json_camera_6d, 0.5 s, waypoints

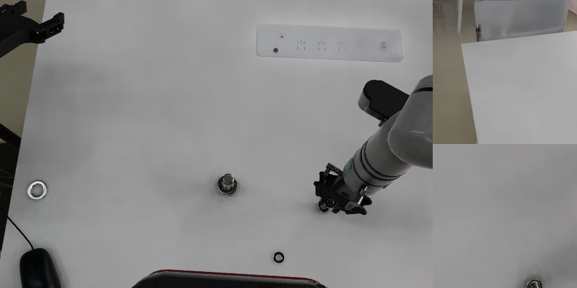R 191 97 733, -7 38 92, 84 52 -15, 18. L -293 -214 728, 26 -58 77, 95 31 -9, 62. Camera 801, 0 -28 -96
{"right": {"position": [0.191, 0.097, 0.733], "rotation": [0.534, -0.766, 0.358, 0.842, 0.517, -0.152], "gripper": 0.018}, "left": {"position": [-0.293, -0.214, 0.728], "rotation": [0.187, -0.755, -0.629, 0.946, 0.310, -0.090], "gripper": 0.062}}

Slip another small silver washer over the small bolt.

{"right": {"position": [0.191, 0.102, 0.747], "rotation": [0.533, -0.766, 0.359, 0.843, 0.516, -0.153], "gripper": 0.014}, "left": {"position": [-0.293, -0.214, 0.728], "rotation": [0.187, -0.755, -0.629, 0.946, 0.310, -0.090], "gripper": 0.062}}
